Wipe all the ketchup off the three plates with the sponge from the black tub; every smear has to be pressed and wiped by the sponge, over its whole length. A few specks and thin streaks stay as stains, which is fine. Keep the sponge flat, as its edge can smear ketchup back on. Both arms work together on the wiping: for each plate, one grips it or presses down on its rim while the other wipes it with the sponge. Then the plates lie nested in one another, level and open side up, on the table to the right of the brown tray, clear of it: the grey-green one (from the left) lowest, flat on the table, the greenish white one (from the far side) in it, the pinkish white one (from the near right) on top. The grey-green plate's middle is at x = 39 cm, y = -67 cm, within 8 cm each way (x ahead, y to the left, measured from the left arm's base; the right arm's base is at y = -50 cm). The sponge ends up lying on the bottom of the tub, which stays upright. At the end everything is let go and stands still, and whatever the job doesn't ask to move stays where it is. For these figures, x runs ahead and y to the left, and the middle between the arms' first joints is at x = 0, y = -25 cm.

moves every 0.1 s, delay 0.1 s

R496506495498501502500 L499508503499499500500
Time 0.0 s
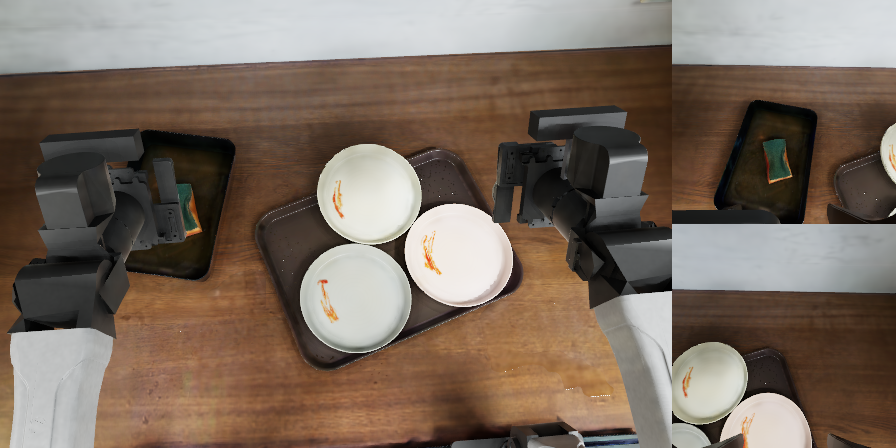C568 R567668334495565575600498508072 L444668324492565576599501511074

R492511490495502504500 L499516506498497499500
R484524479489505508489 L497534513495494499500
R477538468484507511489 L496554518491491498500
R470556454476510515484 L494578524486487498500
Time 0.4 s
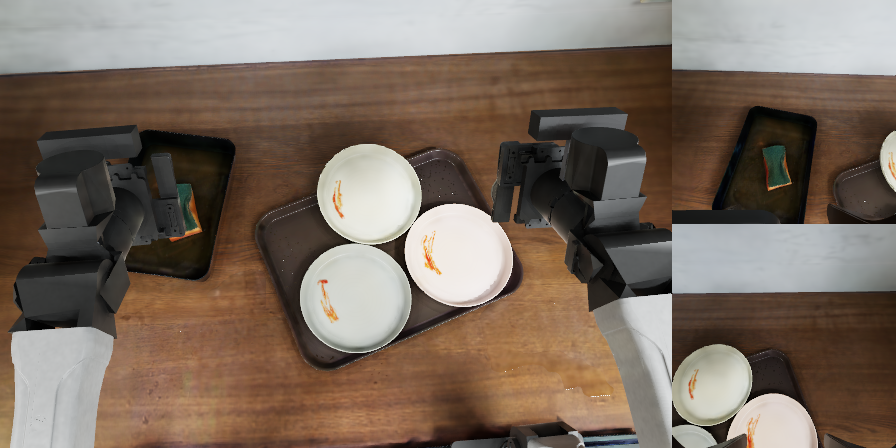C568 R564668333493565575600503507061 L443669326491563577599499512074

R469568443470512517495 L493592526484485498500
R468572438467514518482 L492592526485483498500
R467571436466515518500 L491587527487483498500
R468563440468514517484 L490577526492486499500
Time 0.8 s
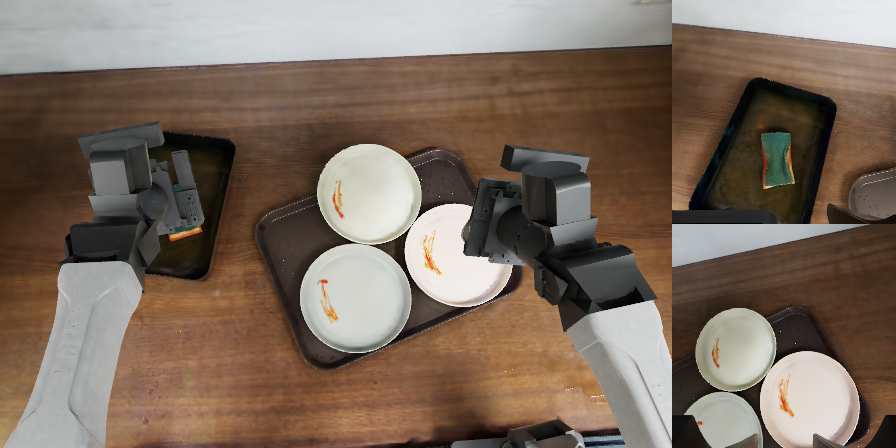C568 R554683321487578561598519497040 L443693334485574565597499523074

R470556444471513517500 L490571524495490500500
R476543454476511514491 L491555516498494501500
R481533462480509511500 L492544511499495501500
R488520474487506508500 L493531504499496501500
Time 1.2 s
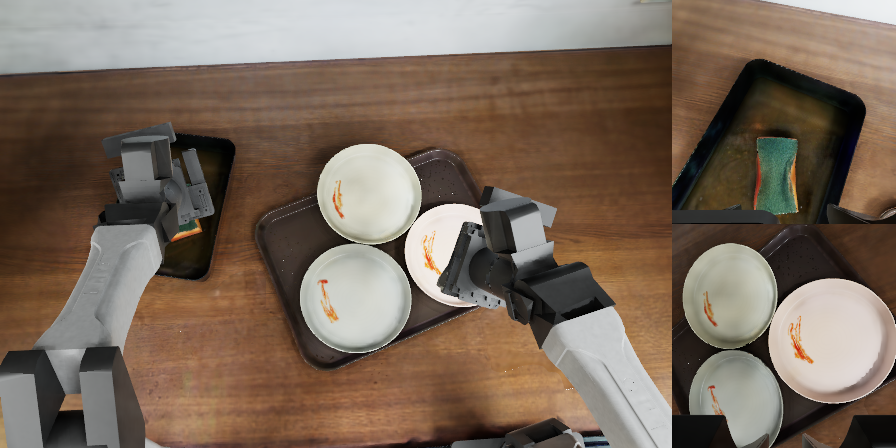C568 R546698309481588544594529481028 L441710342482577561595499530074

R493514481490504505500 L495524499498497501500
R496512484492502503500 L495522494496497501500
R497511486493501502500 L495524490494497501500
R498511486493501501500 L496525488493497501500
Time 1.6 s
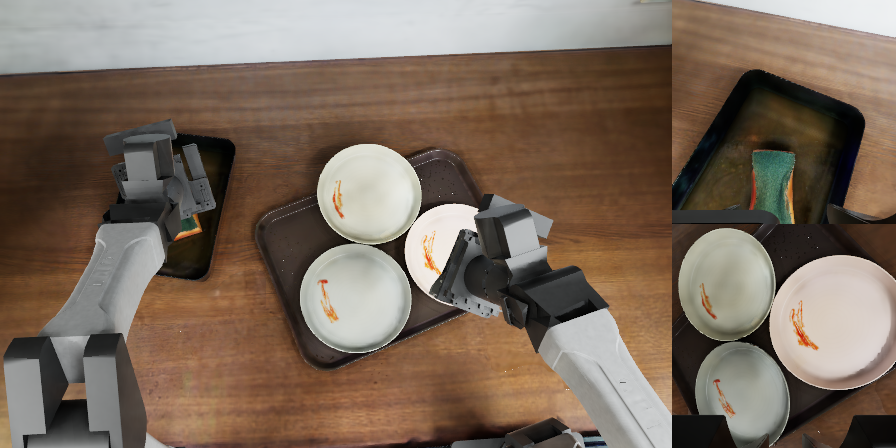C568 R544699307479589541591533476028 L441711346481574564595498530074

R498511486493500501500 L496525487493497501500
R499511486494500501500 L496525487493497501500
R499511486494500501500 L496525487493497501500
R499511486494500501500 L495526487493497501500
R499512486493500501500 L496526487493497501500
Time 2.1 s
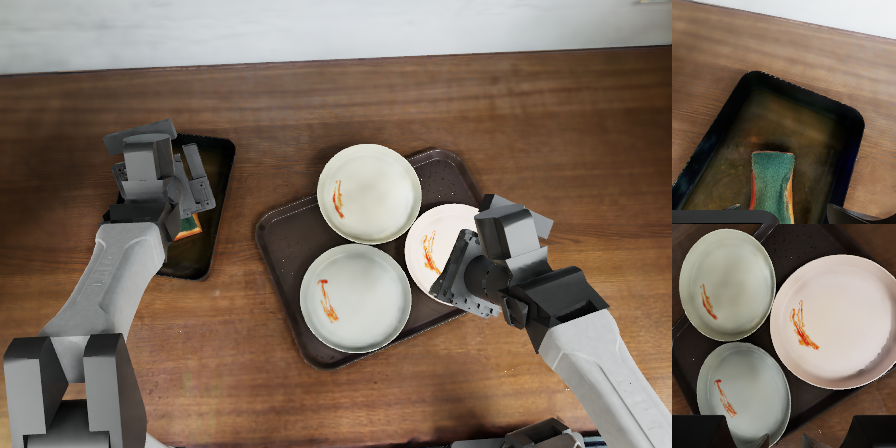C568 R544699307479589541591533475028 L441711346481574565595498531074

R499512486493500500500 L496523488493497501500
R499512486493500500500 L496518490494498501500
R499512486493500500500 L497516491495498501500
R499512486493500500500 L497516491495498501500
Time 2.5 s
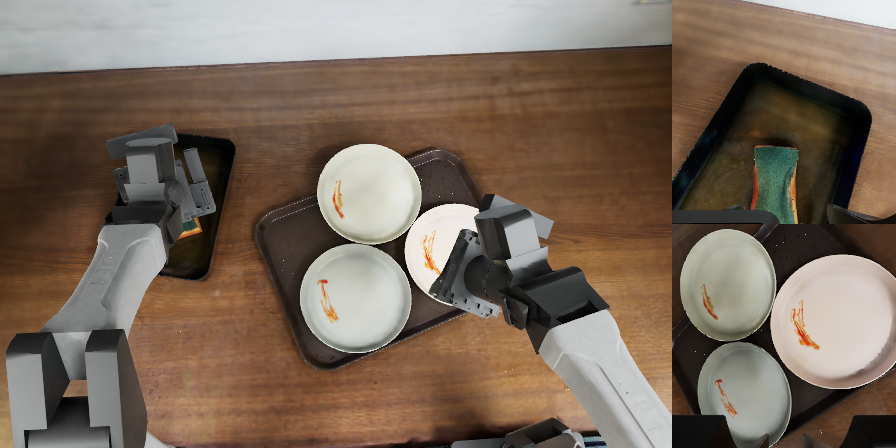C568 R544699307479588541591533475028 L441713345480575563595499531074

R499512486493500500500 L497516491495498501500
R500512487494500500500 L497516491495498501500
R500511488494500500500 L498516491495498500500
R500511488494499500500 L498516492495498500500
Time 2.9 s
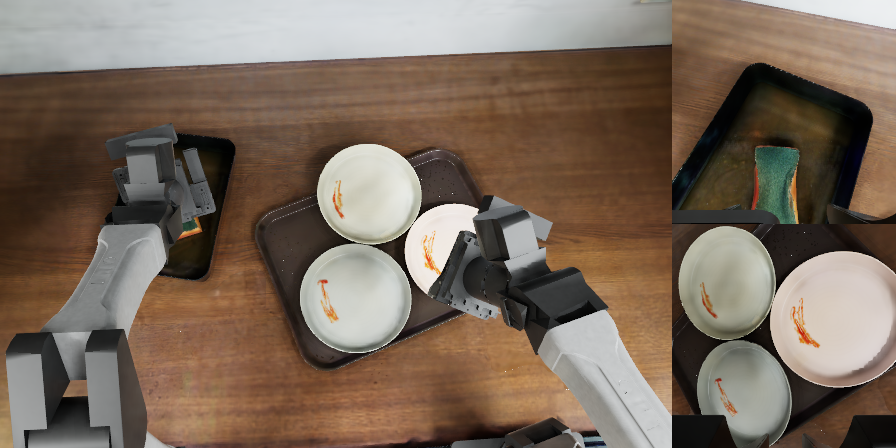C568 R544700306479589541591533475028 L441713345480575563595499532074

R500509489495499500500 L498515492495499500500
R500509489495499500500 L498513493496499500500
R500509489495499500500 L498512493496499500500
R500509489495499500500 L498511493496499500500
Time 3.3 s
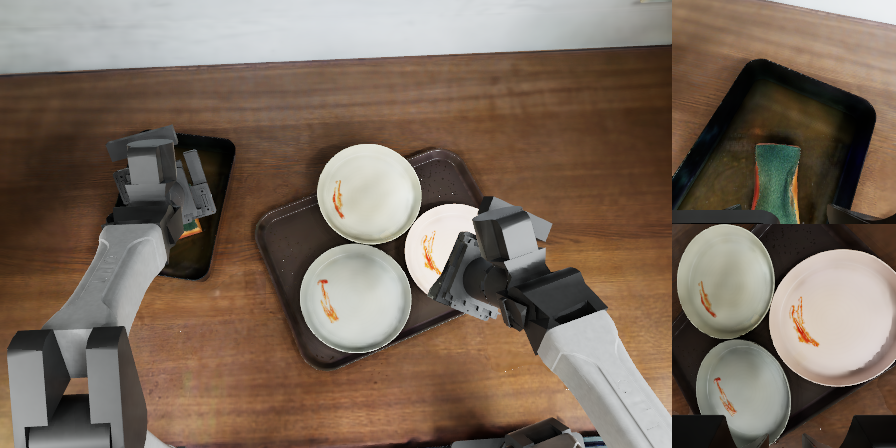C568 R544700306479589540591533475028 L441714344480576562595499532074

R500509489495499500500 L498511493496499500500
R500508491495500500500 L498512493496499500500
R500505494496500500500 L498511493496499500500
R500503495 L498511493496499500500
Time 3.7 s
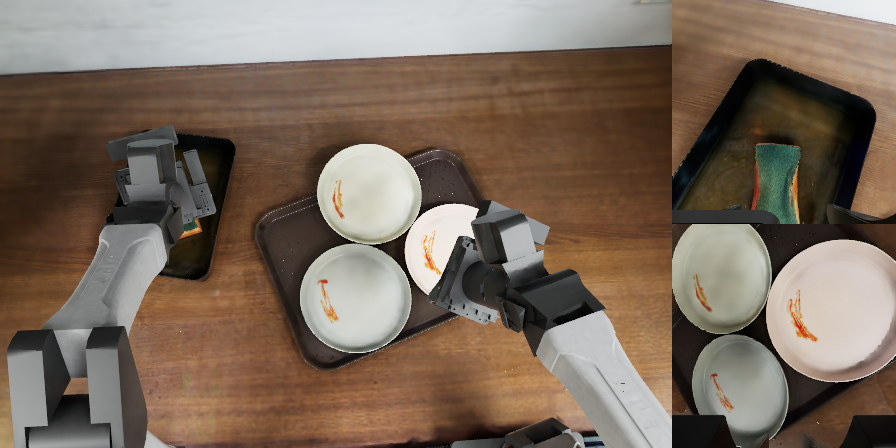C568 R543701305478590538591533474028 L441714344480576562595499532074

R501503496 L498511493496499501500
R501503496 L498511493496499500500
R501503496 L497514495496499500500
R501503496 L497516497496499500500
R501503496 L496518498496499500500
R501503496 L496517499497499500500
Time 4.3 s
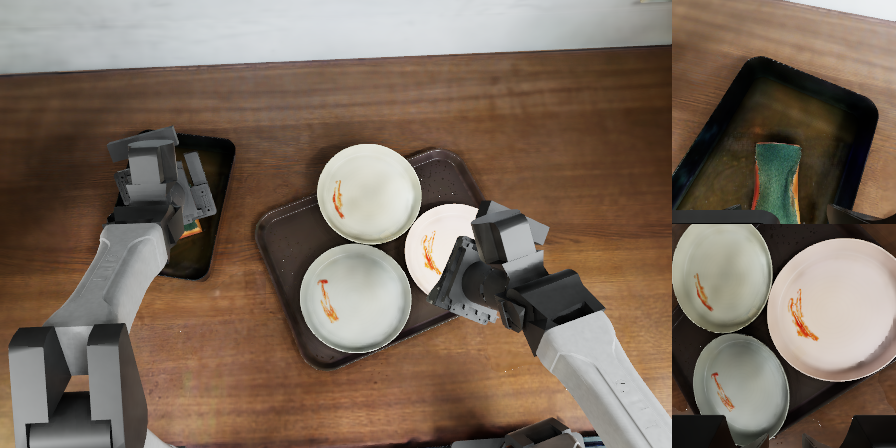C568 R543701304478590538591533475028 L440715344480577561595500532074

R501503496 L495515501
R501503497 L495514502
R501502498 L495514503
R501502499 L495515503
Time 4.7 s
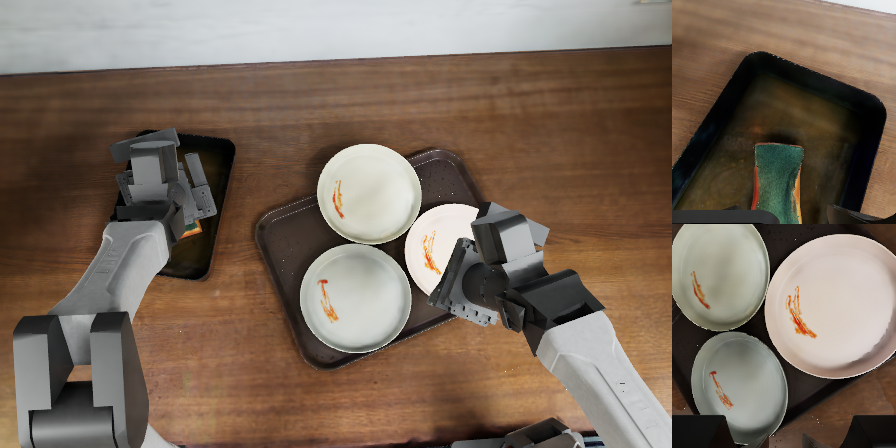C568 R543702304478590537591533474028 L440718345479577560595500533074

L495514503
L495513504
L495512505
L495511505
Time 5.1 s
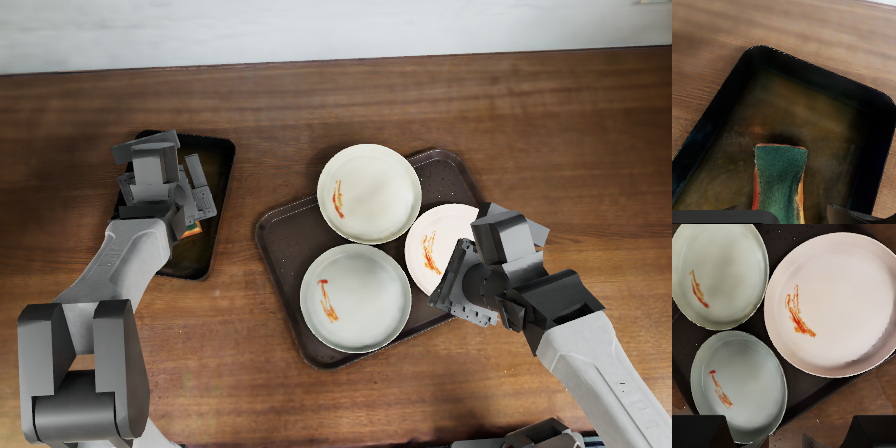C568 R544702303478590537591533474028 L439721346479578560594500533074

L496511504
L497511504
L498509503
L498511501
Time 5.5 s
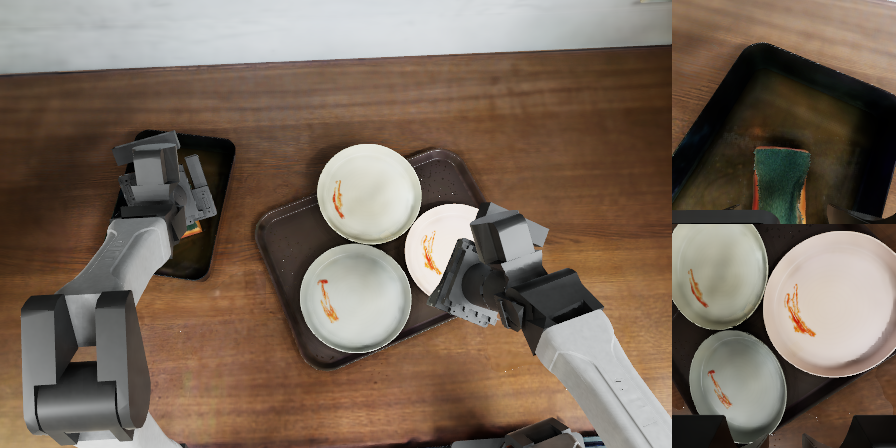C568 R544702303478591536591532473028 L439723347479577560594500534074

L498513500
L498514499
L498517497
L498518495
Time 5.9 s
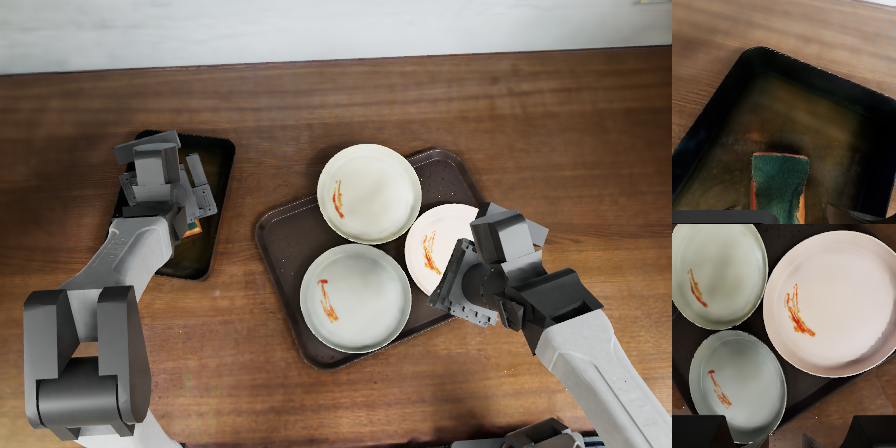C568 R544702303478591536591532473028 L439724348479576561594500534074

L498517495
L498518494497501500500
L498518495
L498517494497501500500
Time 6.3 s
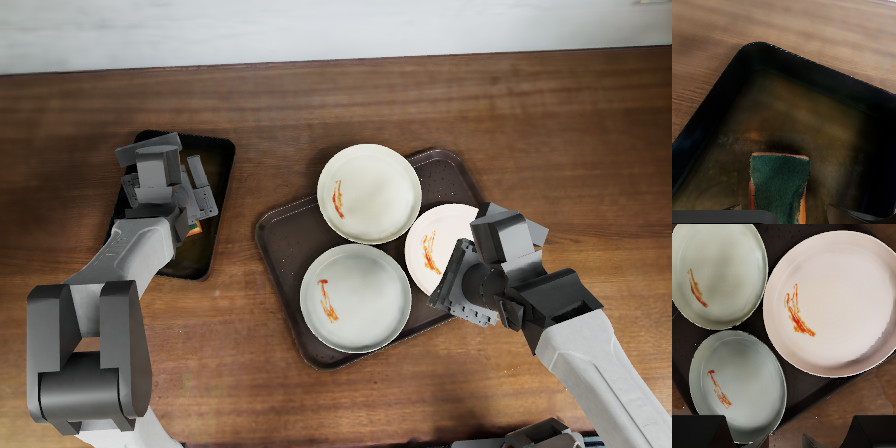C568 R544702303478591536591532473028 L439726348479576561594500534074

L498517494497501500500
L499517495497501500500
L499517495
L499518494497501500500
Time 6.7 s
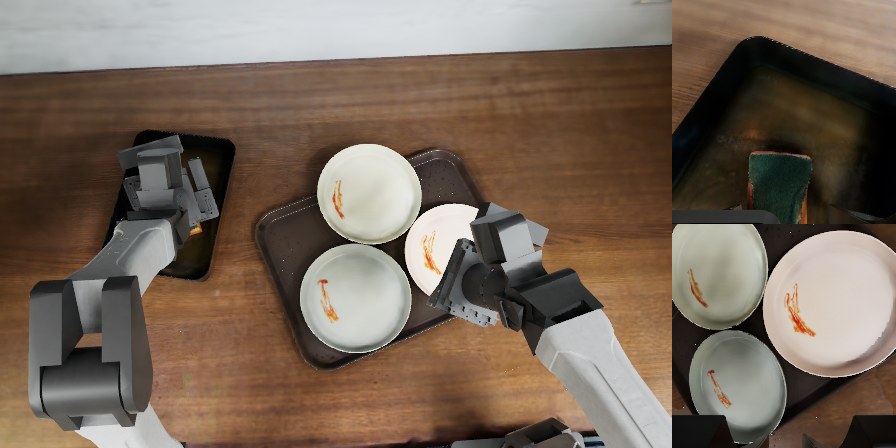C568 R544702303478591536591532473028 L438728348479576561594500534074

L499517494497501500500
L499517494497501500500
L498517494
L499517494
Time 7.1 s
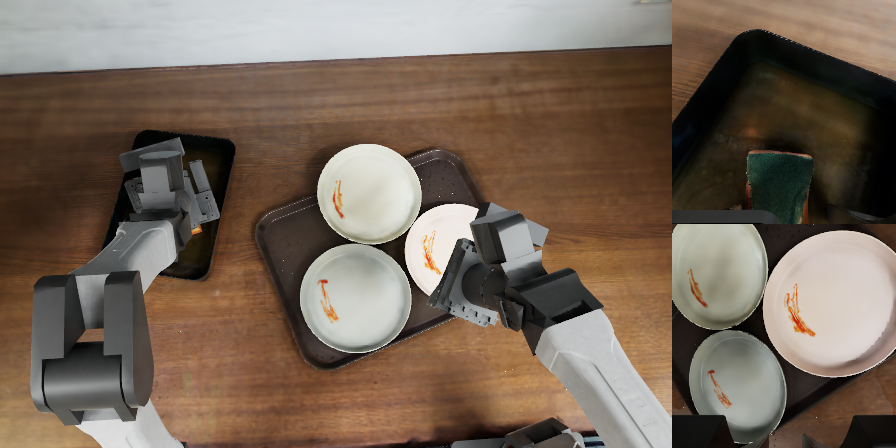C568 R544702303478591536591532473028 L438730348479576561594500534074

L499518493497501500500
L499520492496501500500
L499522491495501500500
L500500500500500500500
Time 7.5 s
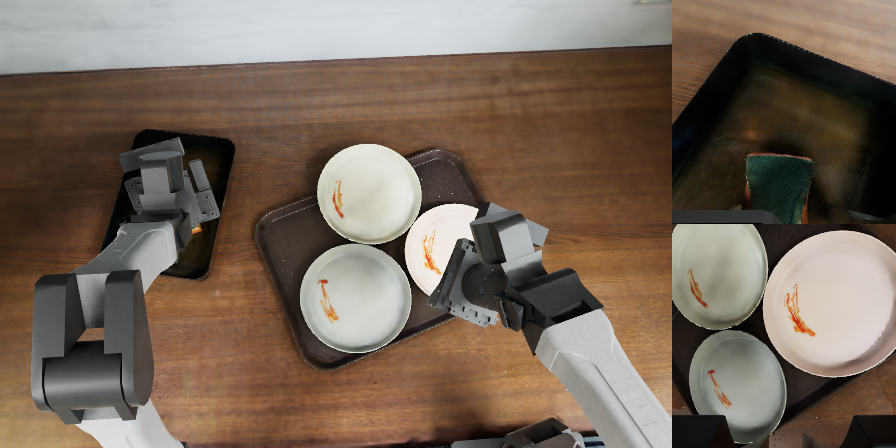C568 R544702303478591536591532473028 L438730349478575563594499534074

L500500500
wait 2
L500498499
L500495499
L500495499500500500460
L500495499500500500460
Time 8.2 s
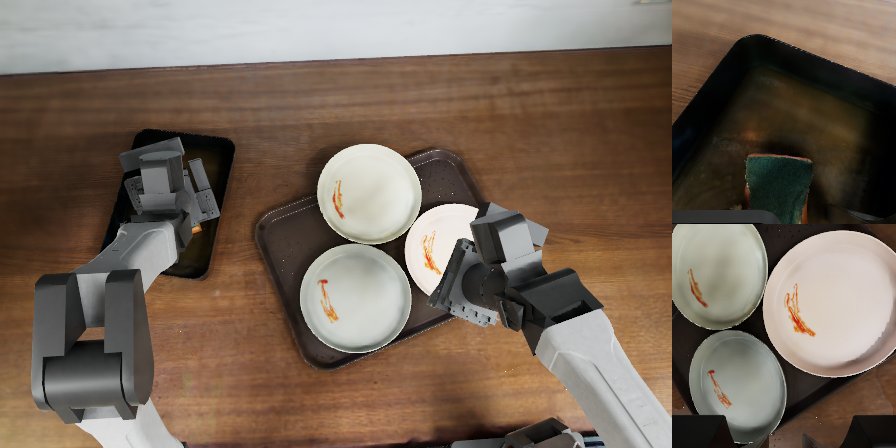C568 R544702303478591536591532473028 L438730350478575563594499534067

L500495499499500500460
L500495499499500500460
L500495499499500500460
L500495499499500500460
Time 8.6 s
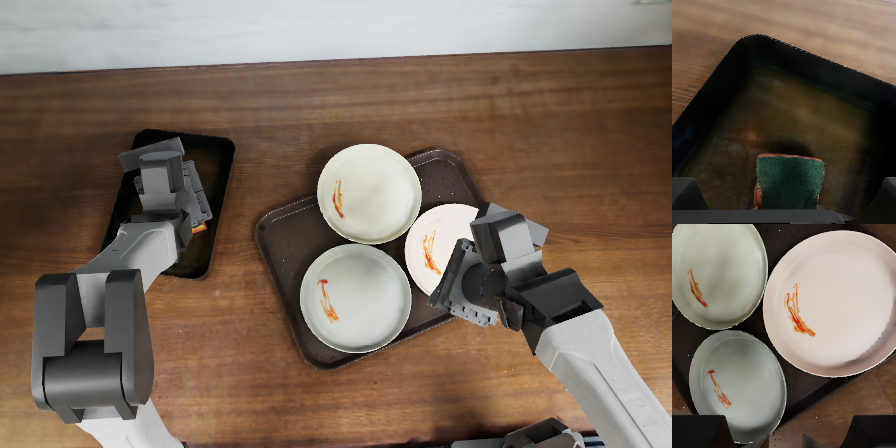C568 R544702303478591536591532473028 L438730350478575563594499534045

L500495499
L500495500
L500495500
L500495500
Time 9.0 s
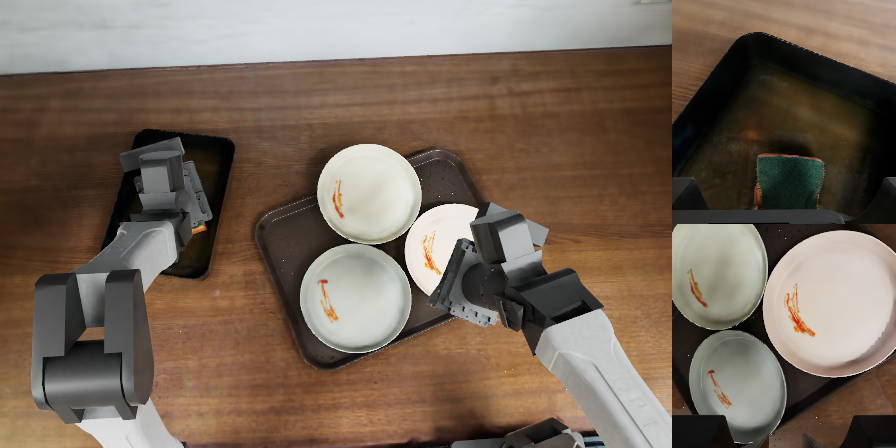C568 R544702303478591536591532473028 L438730349478575562594500534045

L500495501
L500495501
L500495501
L499495501
L499495501
L500495501
L500495501
L500495501
L499495501
L500495501
L500495501
L500495501
L499495501
L499495501
L500496501
L500495501
L500495501
L500495501
L500496501
L500496501
L500496502
L500486502
L499477501
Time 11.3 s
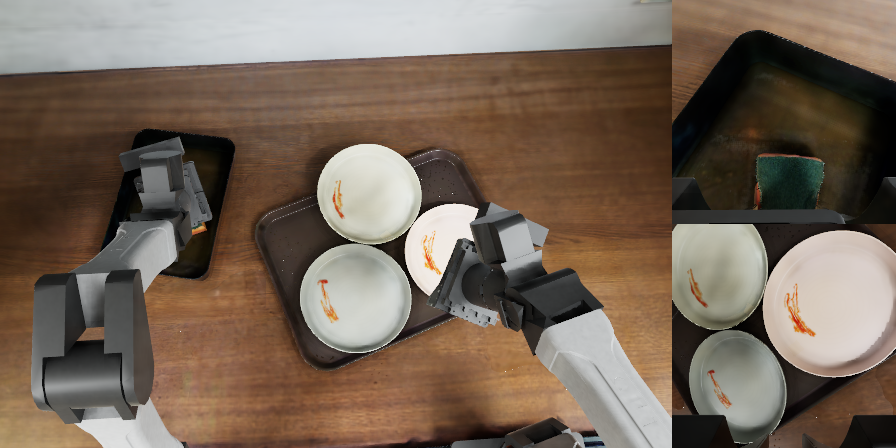C568 R544702303478591536591532473028 L438730349478576561594500534044

L500456501
L500438502
L510435496503507500490
L518442487501514500490
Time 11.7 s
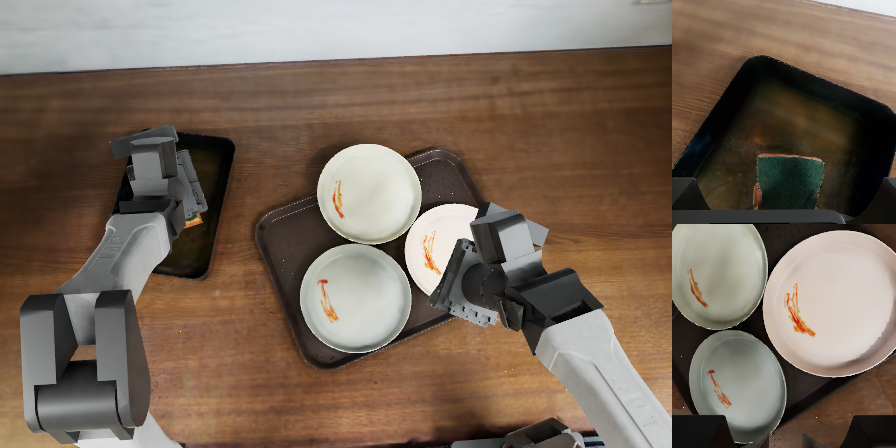C568 R544702303478591536591532473028 L438718350478575563594499534044

R499502500 L530469475498525501490
R498505500 L541491469494535501490
R497510501 L550506466494542501490
R495514503 L553515460493545501490
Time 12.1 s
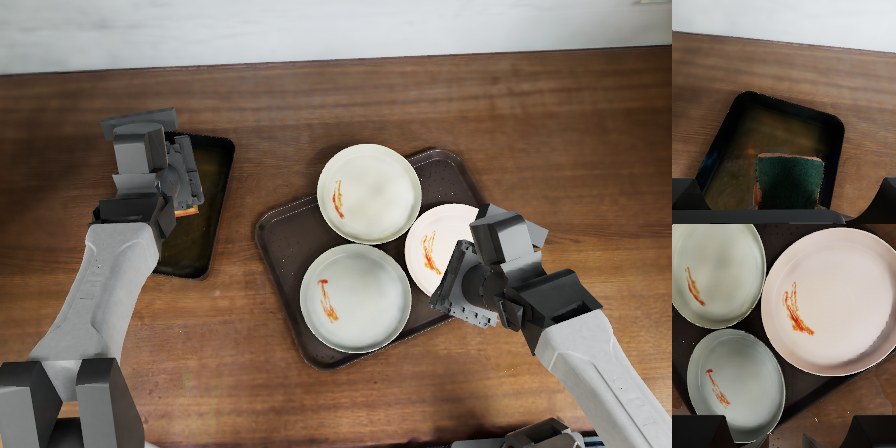C568 R544703303479591535591531473028 L444702346488571569599500516044

R491517507 L554516459494546501490
R488519511505500501500 L554512461495547501490
R487519515506501502500 L554509462497547501490
R487519517507502502500 L553508462498547501490
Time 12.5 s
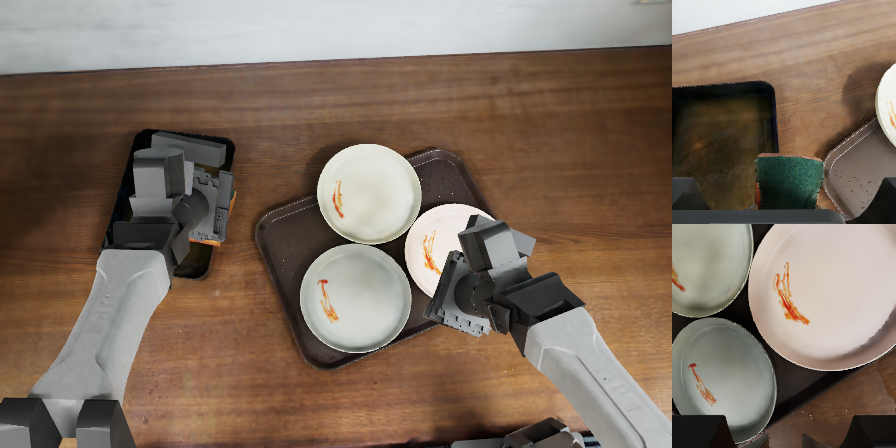C568 R543710300479593530592529473028 L457703336515575565597502475044

R488515519508502502500 L552511460498547500490
R489512519508502502500 L552512459497547500490
R491507519508502502500 L551514457497546500490
R492504518508503501500 L550515456497546500490
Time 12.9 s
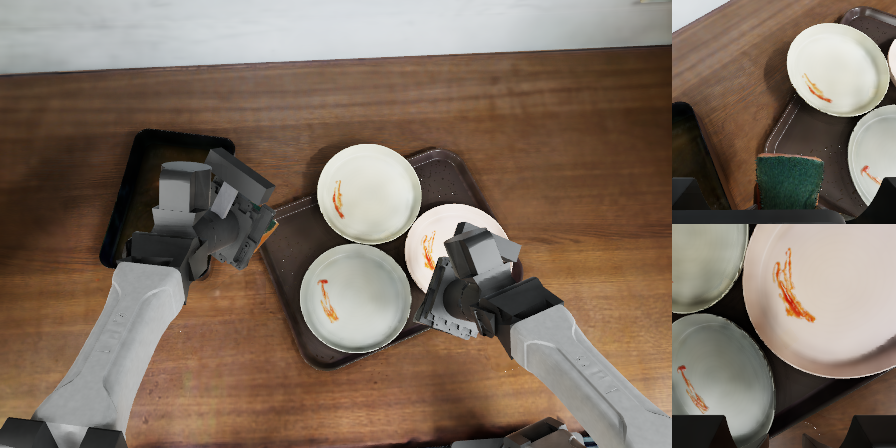C568 R540717300478593529592530474028 L472703328539576552578503437044

R494500516508502501500 L549516456497546500490
R495498515507502501500 L547517456497546500490
R497498514506503500500 L543519459497543500490
R498498513506503500500 L540520463497540499490
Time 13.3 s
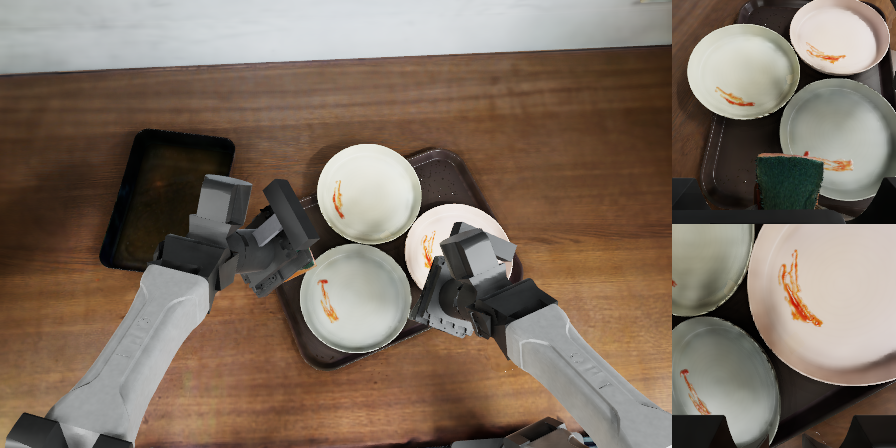C568 R539718301477592531591531474028 L486705317556577530544503410044

R498498512505502500500 L531519472497532499490
R499498512505502500500 L524517479497525499490
R499498511505502499500 L515511489498516498490
R499497512505502499500 L511507495498510498490
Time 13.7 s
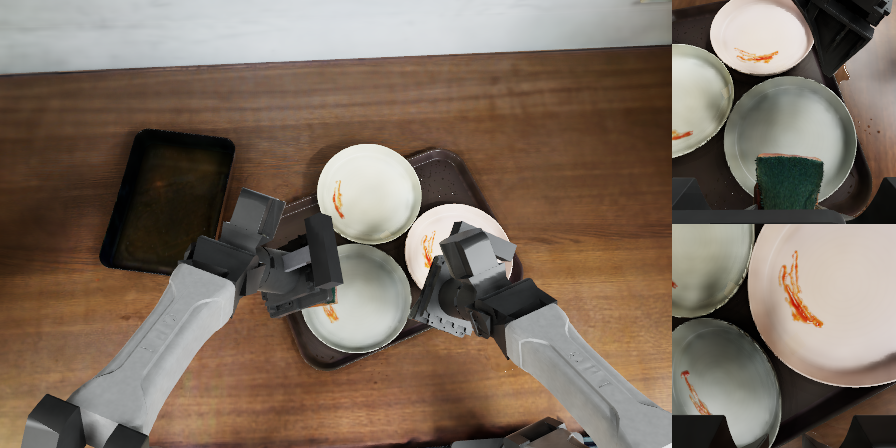C568 R539718302477592531591532474028 L494708309561578512517501401044

R499497512505502500500 L508506498498506498490
R499497512506502500500 L507507498498505498490
R499497512506502500500 L507508498498505498490
R499497512506502500500 L507508497498504498490
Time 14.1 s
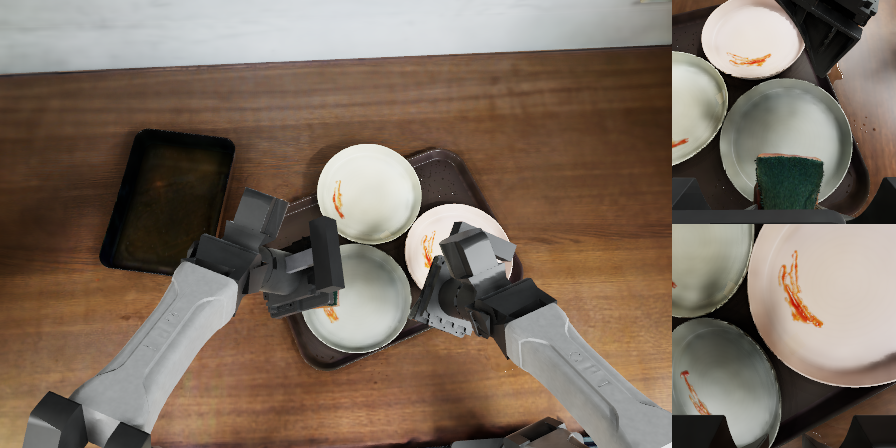C568 R539718302477592531591531474028 L495708309561578510513502401044

R499497511505502500500 L507508497497504498490
R499497511505502500500 L507508497497504498490
R499497510505502499500 L507508497497504498490
R499497509504502499500 L507508497497504498490
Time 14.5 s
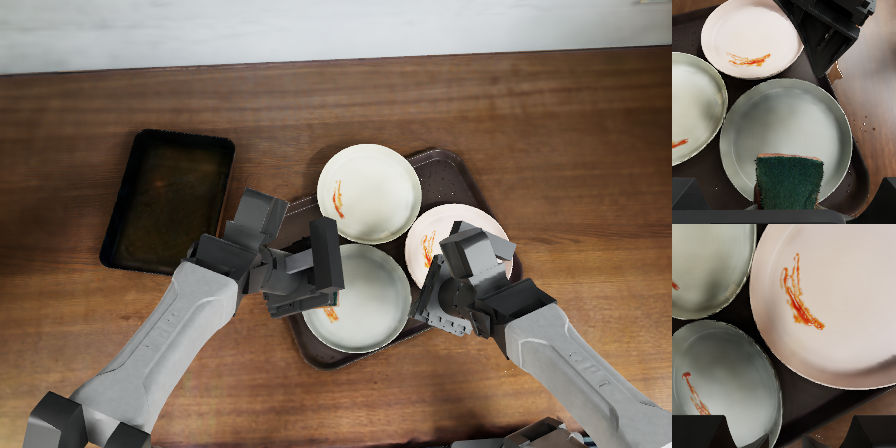C568 R539718302477592532591532474028 L495708309561578510513502401044

R499497509504502499500 L507508498497504498490
R499497509504501500500 L507508498497504498490
R499497508504501500500 L506506498498503498490
R499497508504501500500 L506503498499503498490
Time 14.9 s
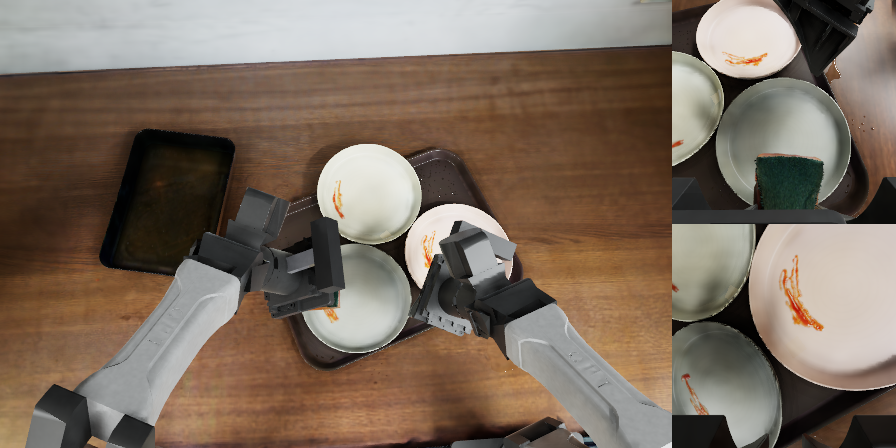C568 R539718302478592533591532474028 L495709309562578508512501401044

R499497508504501500500 L505503499499502498490
R499497508504501500500 L505503499499502498490
R499497508504501500500 L505503499
R499498507503501500500 L505503499
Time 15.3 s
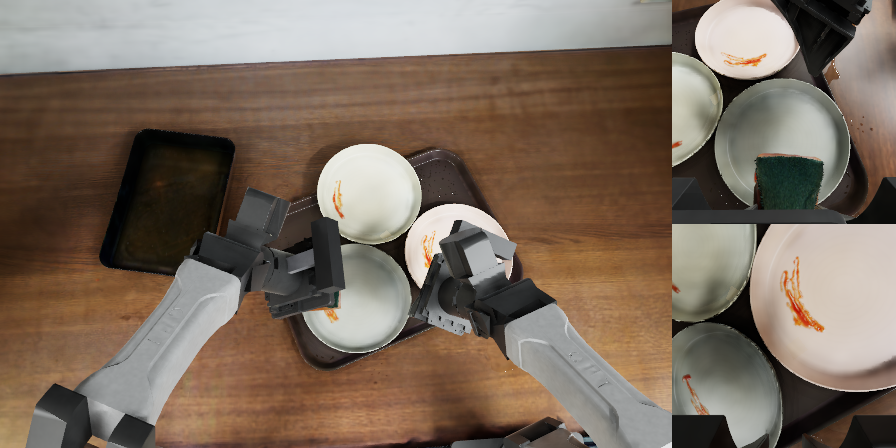C568 R539718303478592533591532474028 L495709309562578508512501401044

R499498505 L505503499
R499498503 L505503499
R500499502 L504503500
R499499502 L503503500
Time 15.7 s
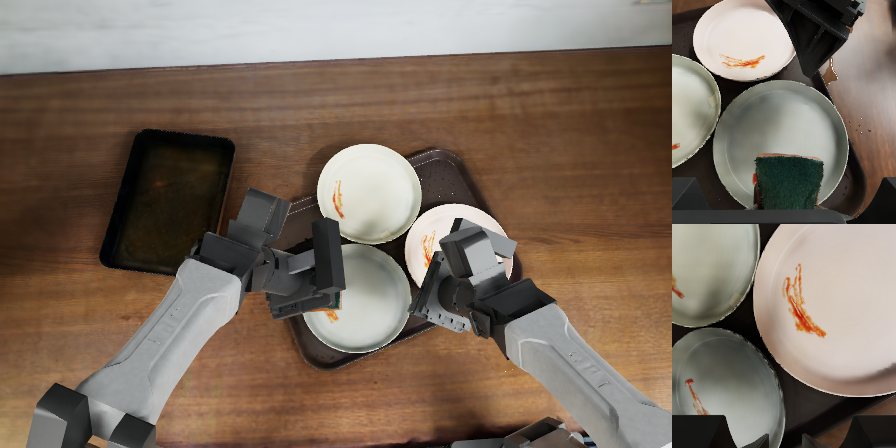C568 R539718304478591535591532474028 L496709308563578507511500401044

R499499502 L502502501
R500499502 L501501502
L501501502
R498501502 L501501502
R497504503 L501501502
R497505503 L501501502
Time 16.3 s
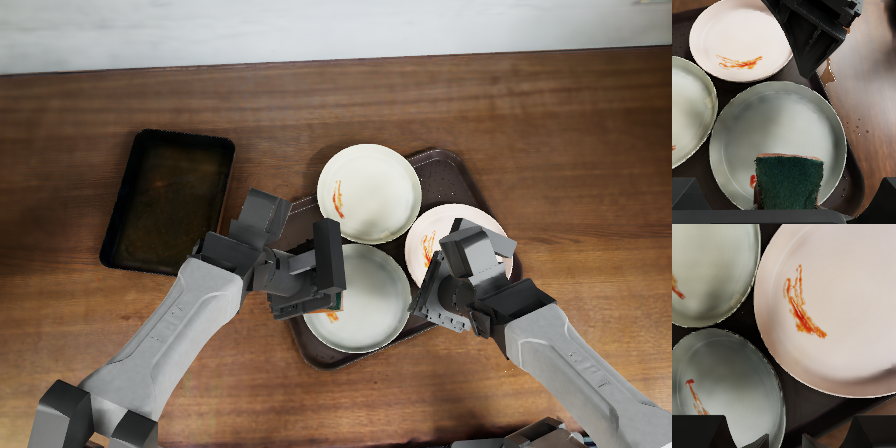C568 R538718304478591536591533474028 L496710308563577506511499401044

R496507503 L501501502
R496508503 L500501502
R496508502 L500500502
R497508502 L500500502
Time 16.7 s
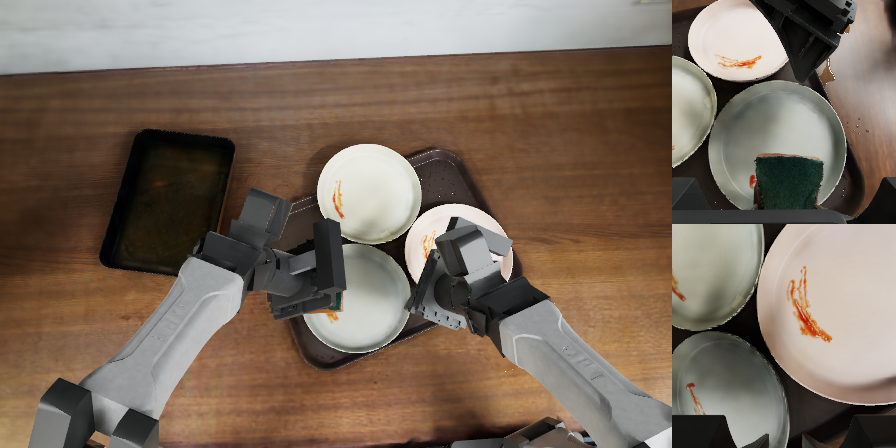C568 R537719305477591536591533474028 L496710308563577505510499401044

R497509501 L500500502
R498508501 L500500502
R497509500 L500500502
R497509501 L500500502
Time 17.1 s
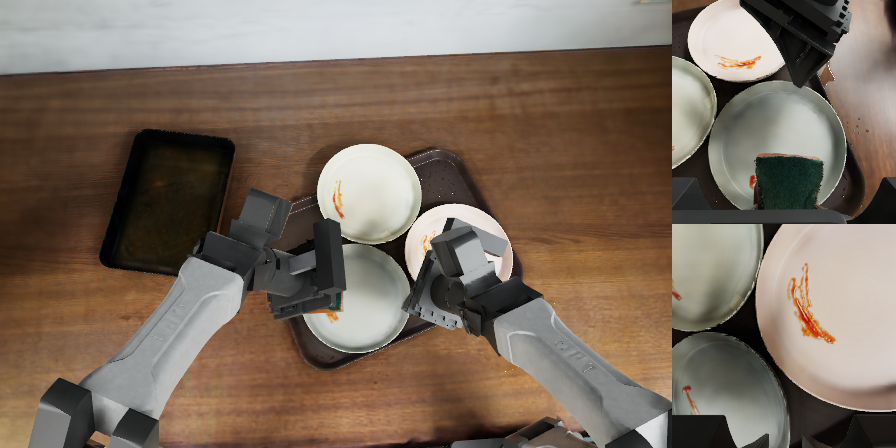C568 R537722306478591536591533474028 L496710308563577505510499401044

R497508501
R497508501
R497508501
R497508501
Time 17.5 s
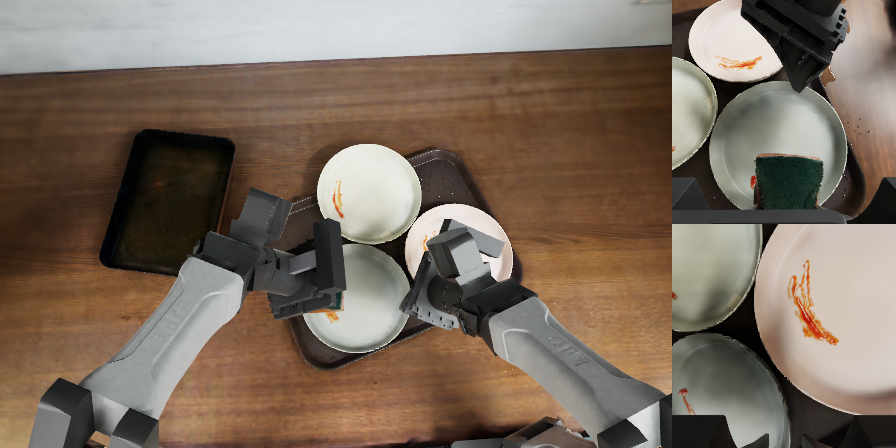C568 R536724306477591536591533474028 L496710308563577506510499401044

R496509501
R496509501
R496508501
R497509501
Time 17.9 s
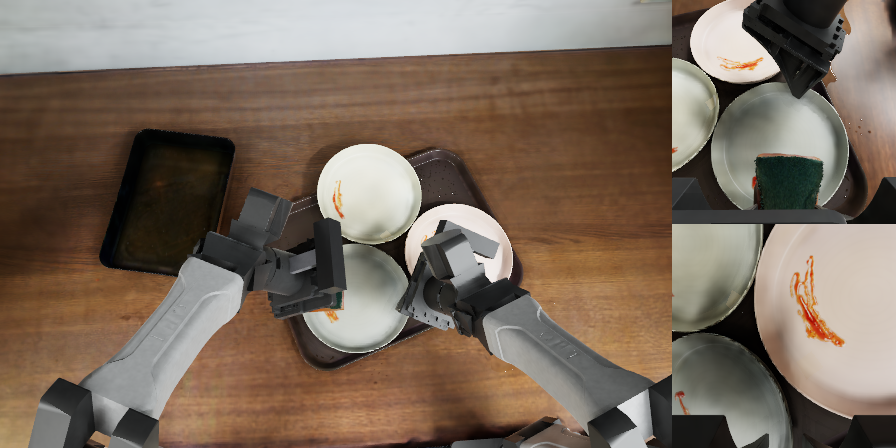C568 R535726306478591536591533474028 L497710308563577506510500400044

R497509501
R497508500
R497507500
R497507501
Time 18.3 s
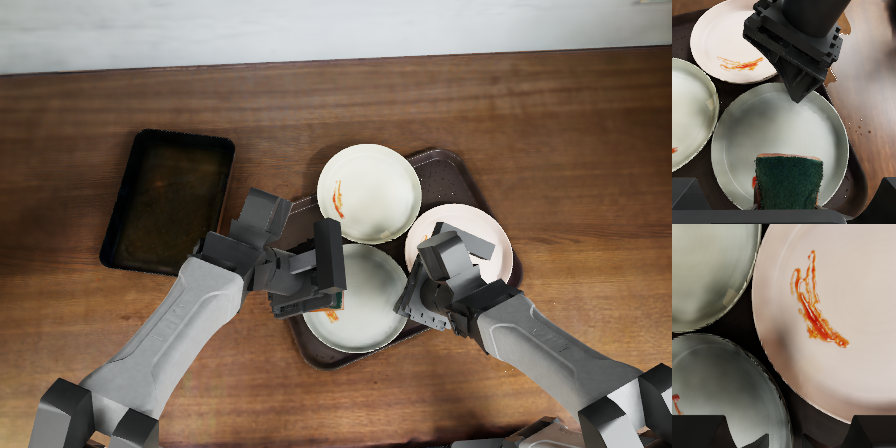C568 R534728307478591536591533474028 L497710309563577506510500400044

R498508501
R498508500
R498508499
R500500500
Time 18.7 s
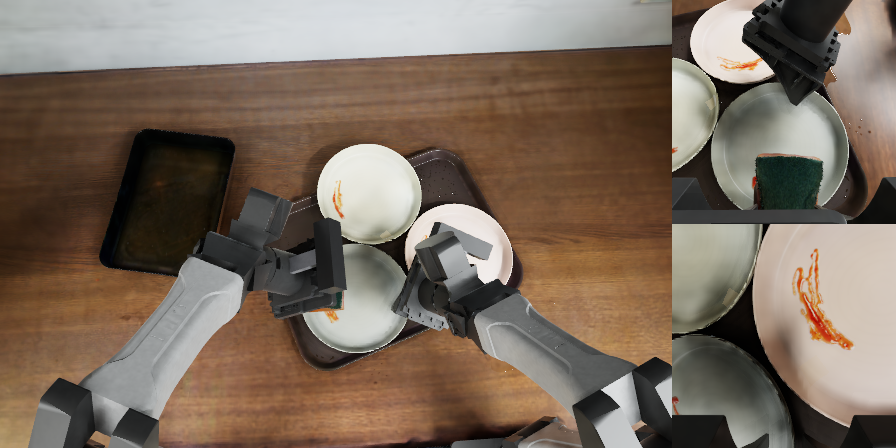C568 R533729307477591536591533474028 L497710309563577506510500400043

hold
R500499500
R500498499
R501498499
R501497499
R501497499
R501496499
R502495499
R502495499500500500472
R501495499500500500472
R501495498500500500485
R502495498
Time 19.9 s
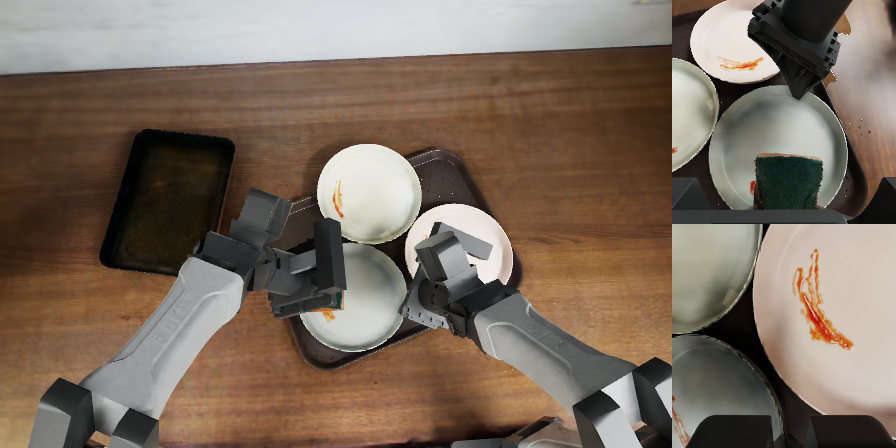C568 R533729307477590536591533474002 L497710309563577506510500400043

R502495498
R502495498
R502496498497500493498
R503496498495500486498
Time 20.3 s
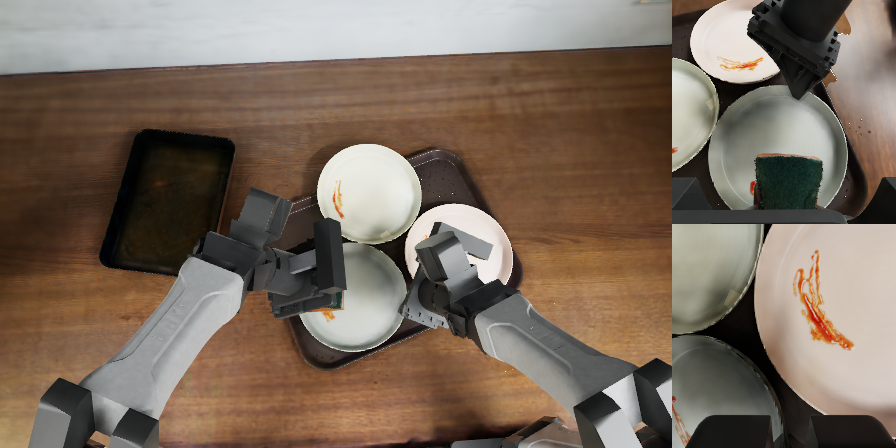C568 R533728307477590536591533474002 L497710309563577506510500400043

R503497498495500484498
R505500497494501484498
R510504494494502487498
R512505493494502490498
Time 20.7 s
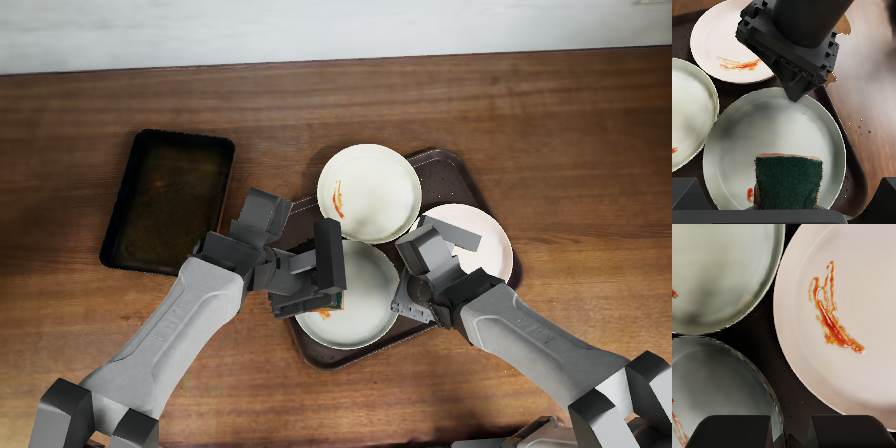C568 R531726308485592536594525476002 L497710309563577506510500400043

R511505493495501492498
R510504493495501493498
R510504494495501493498
R510504494495501494498
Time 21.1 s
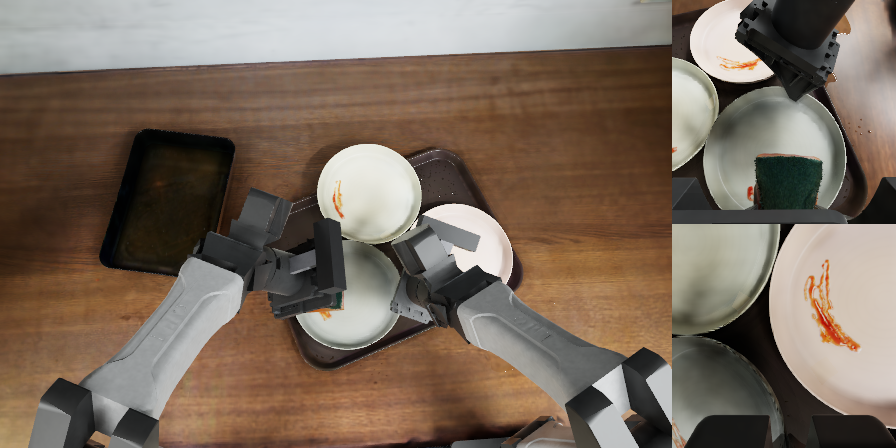C568 R532726308487593535594522475002 L497710308563577506510500400043

R509504494496501494498
R509504494496501494498
R509504494496501494498
R509505494496500494498
R509505494496500494498
R509504494496500494498
R509505494496500494498
R509504494496500494498
R509504494496500494498
R509504494496501494498
R509504494496500494498
R509505494495500494498
R509504494496500494498
R509504494496500494498
R509504494496500494498
R509504494496500494498
R509504494496501494498
R509504494496500494498
R507504495496500495497
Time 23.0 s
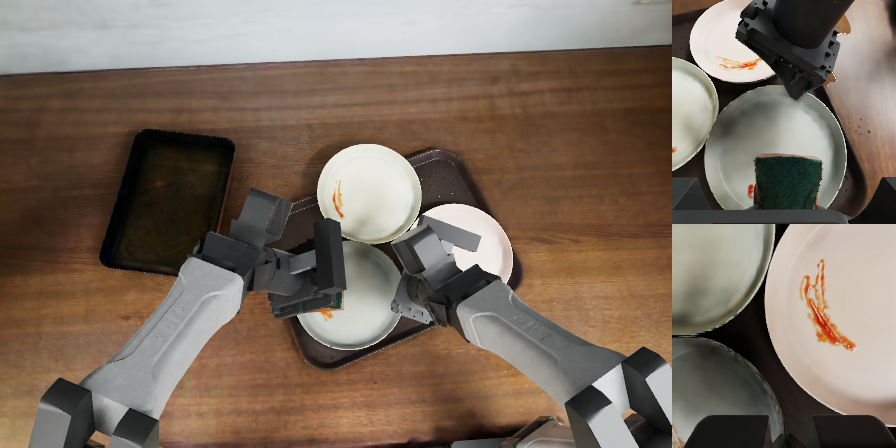C568 R532727308489593535594521474003 L497710308563577506510500400043

R506503495497500496497
R505503495497500496497
R505503495497500497497
R505503495497500497497
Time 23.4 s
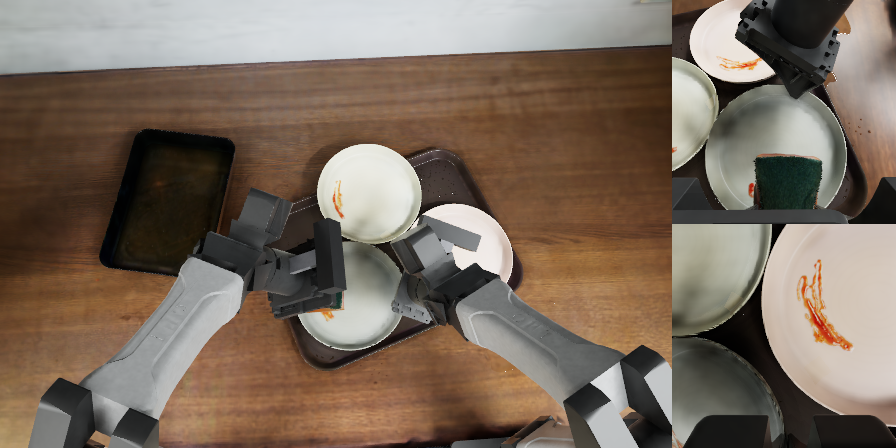C568 R533727308490594534594519473003 L497710308563577506510500400043

R505503495497500497497 L508504499
R505503495497500497497 L516510498
R505503495497500497497 L527520497
R504503496497500497497 L534528498
R503502497 L526523502502497501490
R502501498 L518525509503496501490
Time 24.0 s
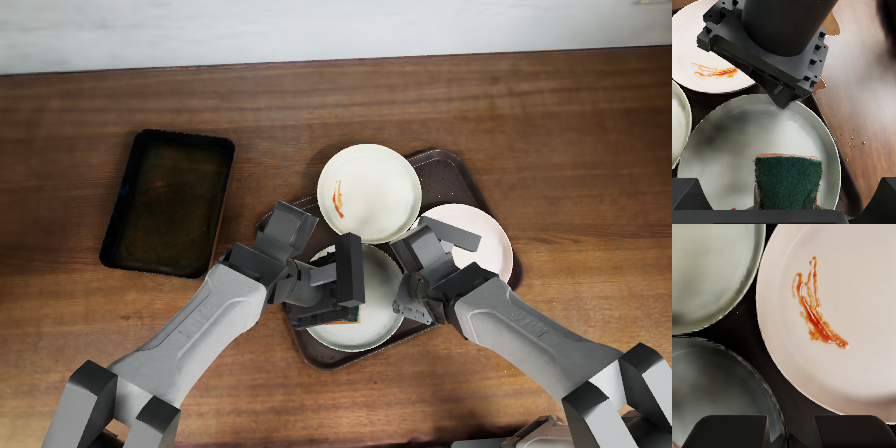C568 R533727307492594532595517473004 L505717304564577501505496400043

R502501498 L513527514505495501490
R501501498 L510530515505495501490
R501501498 L508531512504495501490
R501501498 L502525509502496502490
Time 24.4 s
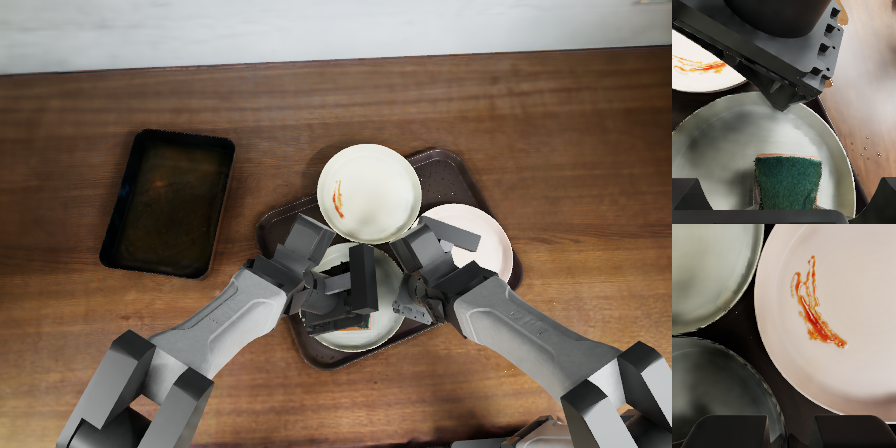C568 R534727307493594532595517473004 L508727304564577501506496400043

R501501498 L496522507501496503490
R500500498 L491523502498496505490
R499499498 L486527498496496507490
R497499498 L487526496495497508490
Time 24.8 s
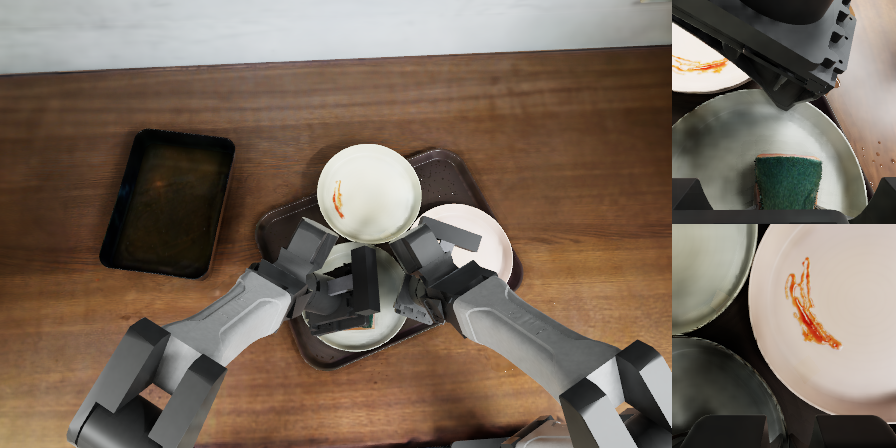C568 R535728307495595532595514472005 L510729305565576502506497400043

R496499499 L487523495495497508490
R495499499500499503496 L483521499496497509490
R495498499500499503496 L481518503497497509490
R495498499500499503496 L480515514499497509490
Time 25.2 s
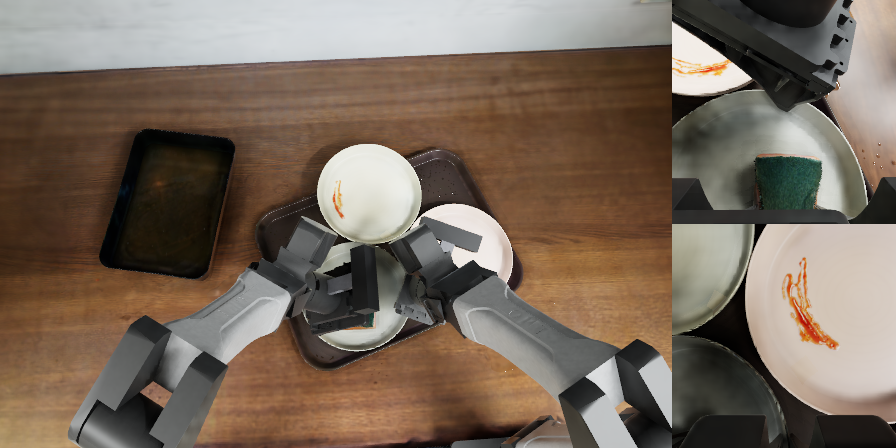C568 R535728307496595532595514472005 L510729305567574501506496400042

R495498499500499503496 L479512524501497509490
R495498499500499503496 L479509531502496510490
R495498498500498503495 L480507537504496510490
R495498498500498503495 L481506538504496510490
